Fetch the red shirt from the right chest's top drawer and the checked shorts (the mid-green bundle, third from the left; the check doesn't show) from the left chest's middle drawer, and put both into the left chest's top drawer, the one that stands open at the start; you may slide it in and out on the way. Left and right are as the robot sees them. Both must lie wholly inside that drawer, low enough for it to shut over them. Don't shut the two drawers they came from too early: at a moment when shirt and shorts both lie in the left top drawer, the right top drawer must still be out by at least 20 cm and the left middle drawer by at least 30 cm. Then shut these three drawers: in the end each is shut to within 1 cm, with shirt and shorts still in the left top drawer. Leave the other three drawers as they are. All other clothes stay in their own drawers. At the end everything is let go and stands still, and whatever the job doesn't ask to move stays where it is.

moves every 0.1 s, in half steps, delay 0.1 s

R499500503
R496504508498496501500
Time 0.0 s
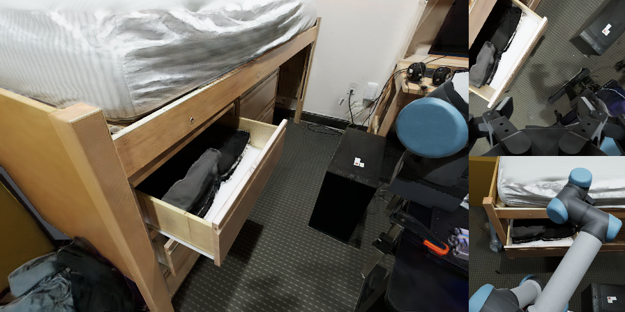C537 R567493419498600499599502515085

R492510515498492501500
R489516525496488501500
R484520533494486502500
R482526542491482503500
R479532549491476505500
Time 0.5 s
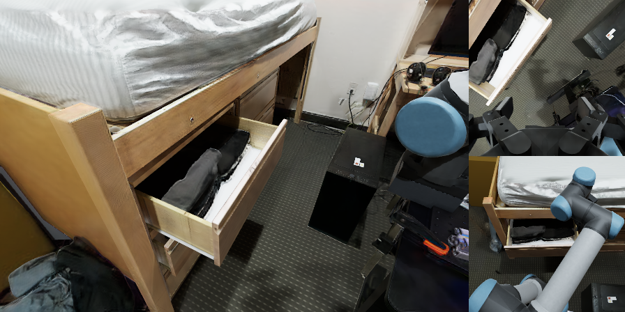C537 R564496425497600496597504524085

R477538558491474505500
R475544565490470508500
R475552570488468508500
R477558575489466510500
R478562579489464512500
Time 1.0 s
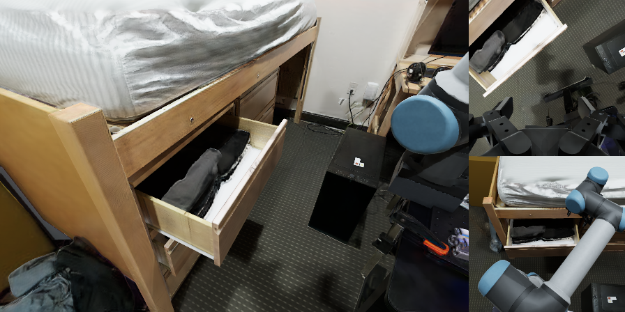C537 R559504438494599488590511543085

R480568585490462514500
R481576587489460516500
R484584590489460518500
R488590590490460520500
R491594592492458522500
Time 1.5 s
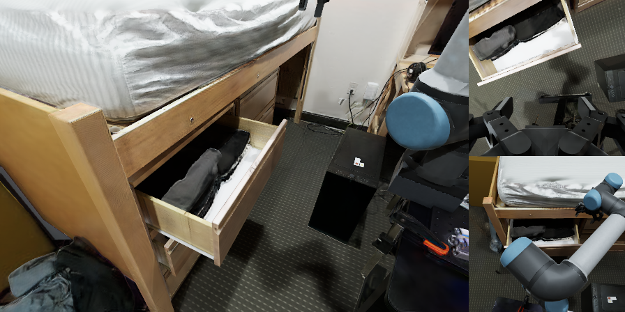C537 R555523459486596476568527568085

R495600590493458523500
R498606589494458527500
R504612587495460529500
R507614584496460531500
R512618580498460532500
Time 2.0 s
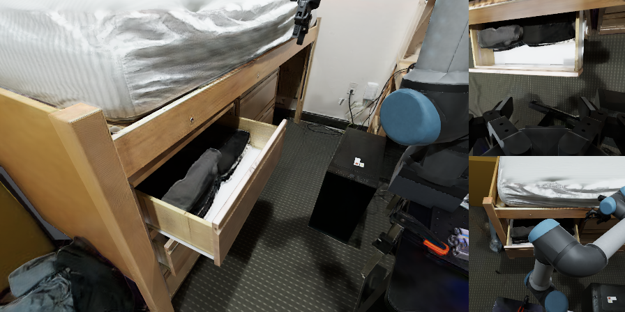C537 R554546479476591466535541584085

R515622575499460534500
R518624568503462533500
R521626563503464535500
R523626556505468534500
R525626551506468536500
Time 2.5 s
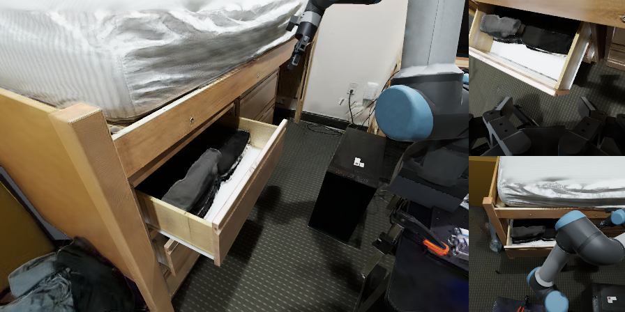C537 R558573495463584459498543590085

R527624544508470535500
R530622539510472535500
R528618533511474534500
R528614527511476532500
R526608521513478532500
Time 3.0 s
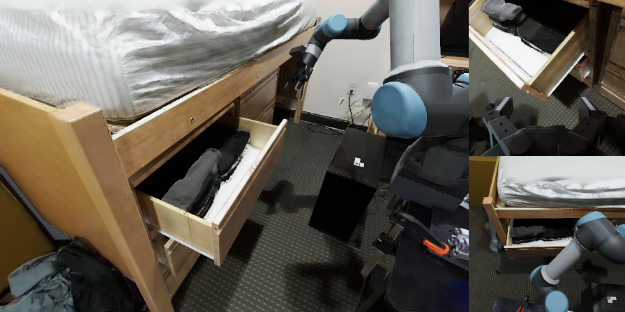C537 R564600503451576456467531589085

R526602514512482530500
R525596511513484527500
R523588505511486526500
R522582503512486523500
R519572500511488521500
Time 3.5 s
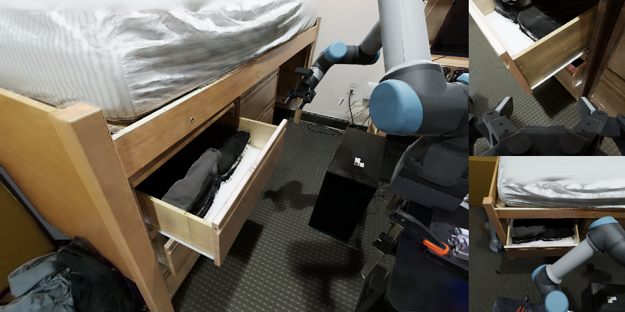C537 R569619506443569456452515587085

R516564499510490518500
R512552498508492516500
R510542499506494513500
R508532497505496509500
R505520496
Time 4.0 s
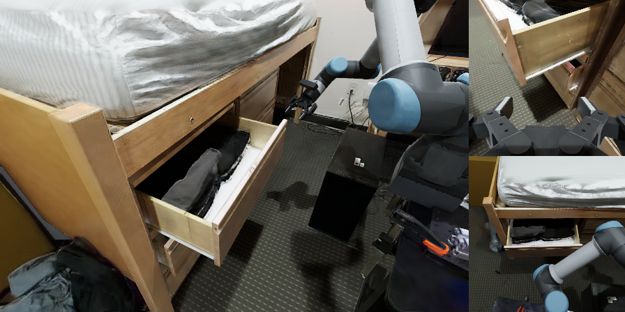C537 R572631506437565457445501583085

R503512497
R503506495
R503504495
R501504496
R501502497
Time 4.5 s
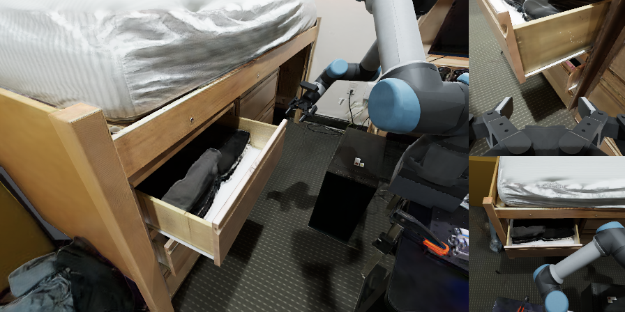C537 R572633506436564457445500583085

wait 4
R487512504499498503500
R448544515497496505500
R397588526496490508500
R346628524494486508500
R317656507493482511500
R303670480491482511500
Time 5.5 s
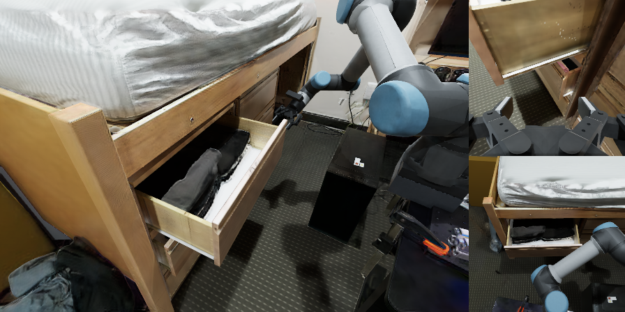C537 R553649510436560452439500580085

R316664456491482510500
R349638445492486507500
R403590455493490504500
R454542475
R487512492
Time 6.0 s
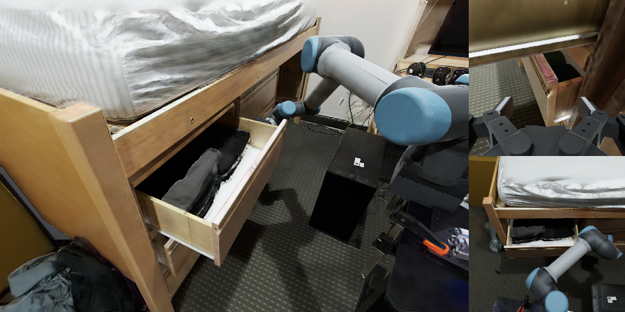C537 R520680501439553441431500572085

hold
hold
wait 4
R494502494500500500487
R487506487500500500487
R481508481500500500475
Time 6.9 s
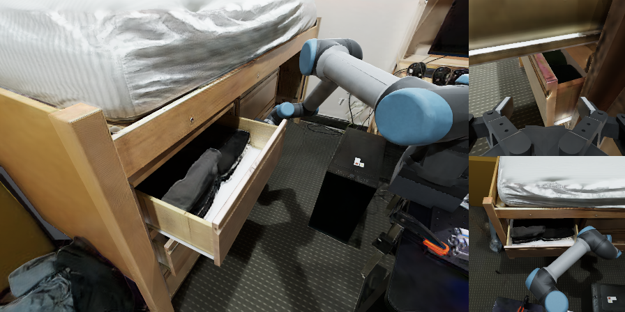C537 R518680500439553441431500572073

R480508479500500500487
R480508479500500500480
R483508480500502500492
R483508480500502500490
R485506480
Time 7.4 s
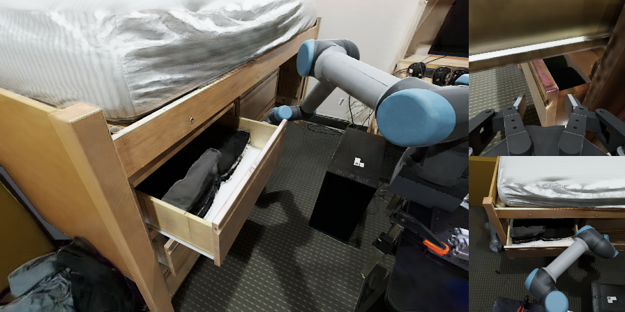C537 R515682497438553441431500572052

R484504482
R484506484
R484506484
R485506482
R493502485
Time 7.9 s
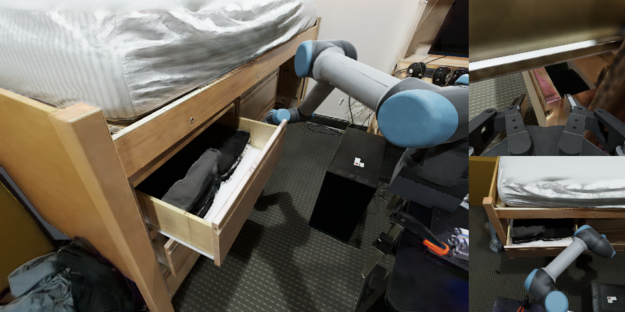C537 R511683493438553442431500573050

R501500491
R511500494
R515498495
R523496492
R528494490
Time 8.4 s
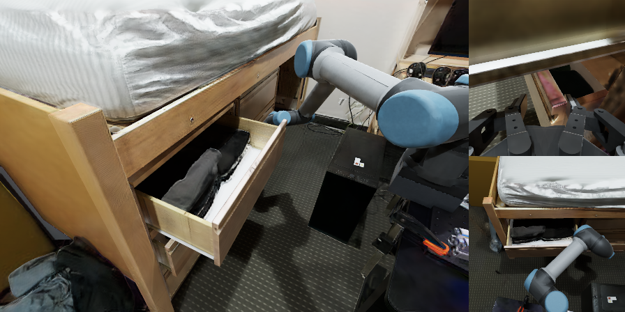C537 R512684490438553441431500573050

R532494489
R532494489
R533494491
R533492491
R533492491
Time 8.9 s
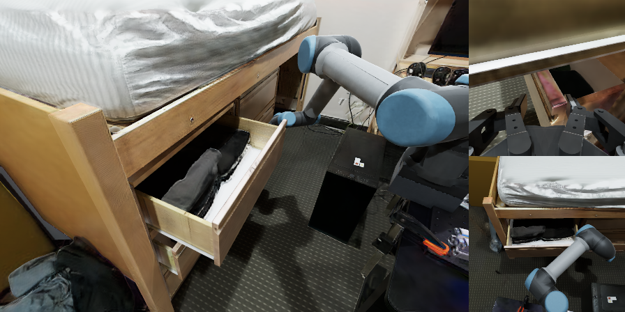C537 R519684487438552441431501573050

R521492495
R522494497
R524492496
R531492492
R531492492
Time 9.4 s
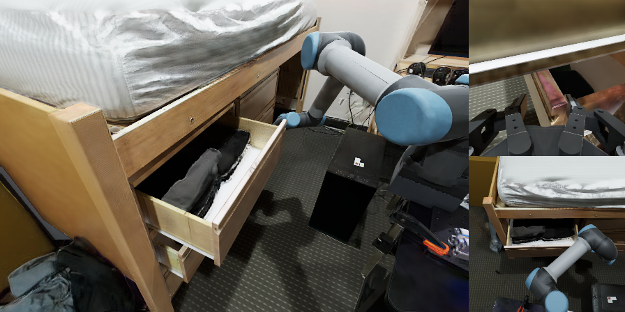C537 R524684484438552441431501573050

R532492494
R534492493
R534492493
R522492497
R522492497
